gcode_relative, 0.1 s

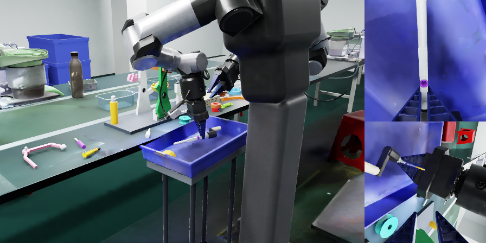R 224 -17 139, -3 83 -56, -8 56 83, 28. L 183 79 -1, -14 -7 -99, 85 -52 -9, 10. Camera -569 1004 473, 64 -69 -33, -73 -68 1

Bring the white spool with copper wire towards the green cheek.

T1 G91 G1 X0.0 Y0.0 Z0.0 A0.0 B0.0 C0.0 S28.2
T2 G91 G1 X-3.7 Y-3.4 Z21.7 A-5.0 B-1.1 C-3.9 S0.0
